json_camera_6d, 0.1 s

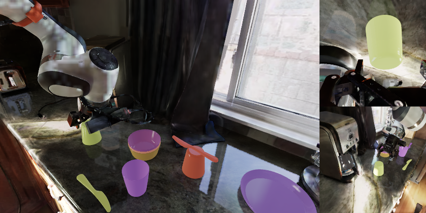R -270 60 685, -40 50 76, -74 31 -59, 88. Camera 479, 1 -88 -47
{"arm": {"position": [-0.270, 0.060, 0.685], "rotation": [0.533, 0.808, -0.252, -0.744, 0.305, -0.594], "gripper": 0.088}}

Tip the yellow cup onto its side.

{"arm": {"position": [-0.276, 0.073, 0.708], "rotation": [0.542, 0.797, -0.265, -0.747, 0.313, -0.586], "gripper": 0.088}}
